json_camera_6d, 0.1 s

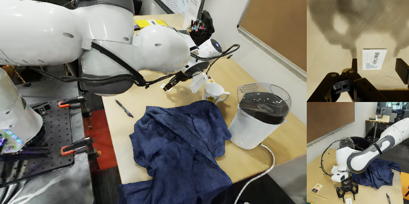R 80 -86 952, -47 38 80, -58 55 -60, 63. Camera 649, 9 -68 -73
{"arm": {"position": [0.080, -0.086, 0.952], "rotation": [0.664, 0.747, 0.038, -0.581, 0.547, -0.603], "gripper": 0.063}}

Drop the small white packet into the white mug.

{"arm": {"position": [0.081, -0.079, 0.960], "rotation": [0.676, 0.736, 0.043, -0.574, 0.562, -0.595], "gripper": 0.062}}
